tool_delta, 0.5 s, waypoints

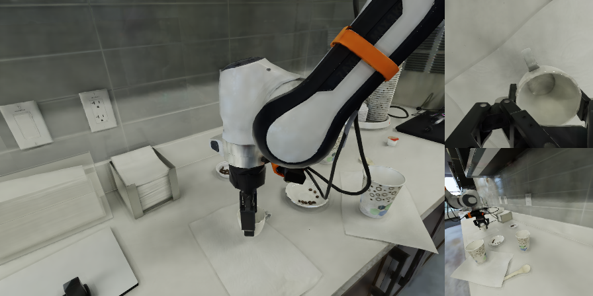R 41 398 387, 3 100 -1, -11 -1 -99, 63. Camera 456, -2 47 88, 100 5 0

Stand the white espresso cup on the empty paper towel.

R484507516501496500460
